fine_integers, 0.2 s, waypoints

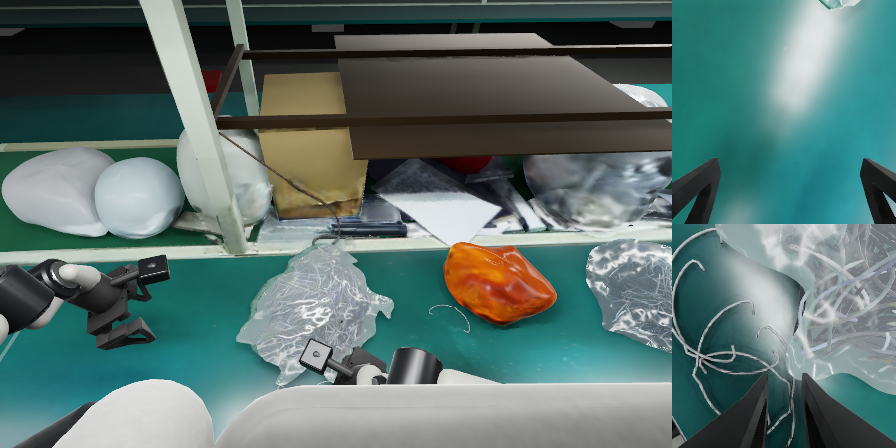R 280 48 26, 28 38 -88, 90 -42 11, 21. L 369 401 118, 13 -28 -95, -91 -42 0, 89. Base. Camera 63 59 672, 70 -1 -71, -1 -100 0
27959,4829,2642,-24263,-15839,-6829,2119,36941,40139,11822,24834,-15829,3995,8901,0,0,0

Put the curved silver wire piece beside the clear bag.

27715,5364,4013,-24130,-15718,-6782,2206,36939,40138,11813,24834,-15828,3995,8899,0,0,-4
